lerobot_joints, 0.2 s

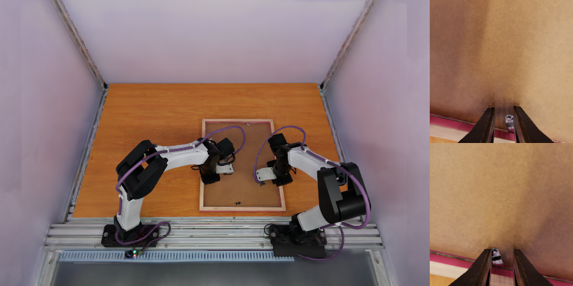R joints 15 85 42 -46 -1 -92, 214 -246 27, 1 1 -100, 96 28 1, 16. L joints -52 113 75 -50 0 22, 221 21 27, 1 -1 -100, -96 -27 -1, 16. Camera -163 4 967, 51 -1 -86, 0 -100 1
{"right_j1.pos": 14.9, "right_j2.pos": 85.3, "right_j3.pos": 41.8, "right_j4.pos": -45.6, "right_j5.pos": -0.5, "right_j6.pos": -91.5, "right_grip.pos": 18, "left_j1.pos": -52.4, "left_j2.pos": 113.4, "left_j3.pos": 74.8, "left_j4.pos": -50.3, "left_j5.pos": -0.5, "left_j6.pos": 21.8, "left_grip.pos": 17}

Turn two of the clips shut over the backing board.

{"right_j1.pos": 14.9, "right_j2.pos": 86.5, "right_j3.pos": 41.6, "right_j4.pos": -45.2, "right_j5.pos": -0.7, "right_j6.pos": -91.0, "right_grip.pos": 17, "left_j1.pos": -52.5, "left_j2.pos": 113.3, "left_j3.pos": 73.5, "left_j4.pos": -50.5, "left_j5.pos": -0.6, "left_j6.pos": 21.7, "left_grip.pos": 17}
